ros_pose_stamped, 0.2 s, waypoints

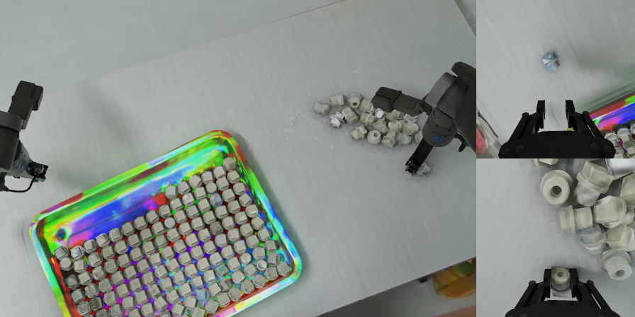R 459 -398 17, -9 -1 -100, 64 -76 -5, 23. L 532 363 109, 16 14 -98, -29 -94 -18, 27. Camera 108 33 1162, 35 -6 -94, -17 -99 0
right_pose: {position: {x: 0.4589, y: -0.3979, z: 0.0168}, orientation: {x: -0.938, y: -0.344, z: 0.041, w: 0.011}}
right_gripper: {position: 0.0230}
left_pose: {position: {x: 0.5325, y: 0.3627, z: 0.1089}, orientation: {x: -0.982, y: 0.154, z: -0.068, w: 0.083}}
left_gripper: {position: 0.0269}

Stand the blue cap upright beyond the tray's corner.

right_pose: {position: {x: 0.4587, y: -0.3982, z: 0.0168}, orientation: {x: -0.938, y: -0.344, z: 0.042, w: 0.011}}
right_gripper: {position: 0.0000}
left_pose: {position: {x: 0.5594, y: 0.3678, z: 0.1025}, orientation: {x: -0.990, y: 0.074, z: -0.078, w: 0.091}}
left_gripper: {position: 0.0276}
